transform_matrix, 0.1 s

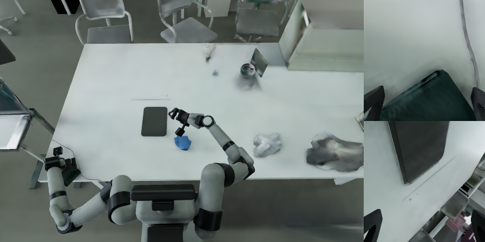R 545 -34 144, 50 62 -61, 0 70 71, 89. L 285 593 21, 30 11 -95, 30 -95 -2, 87. Camera -139 -42 1193, 53 -2 -85, -3 -100 1
right matrix: -0.865 -0.002 0.502 0.545 0.356 0.702 0.616 -0.034 -0.354 0.712 -0.607 0.144; gripper: 0.089
left matrix: 0.906 0.300 0.300 0.285 0.279 -0.954 0.110 0.593 0.319 -0.016 -0.948 0.021; gripper: 0.087

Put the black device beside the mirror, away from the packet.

right matrix: -0.865 -0.002 0.502 0.545 0.356 0.702 0.616 -0.034 -0.354 0.712 -0.607 0.143; gripper: 0.090
left matrix: 0.911 0.301 0.283 0.282 0.286 -0.954 0.095 0.591 0.298 -0.006 -0.954 0.027; gripper: 0.088
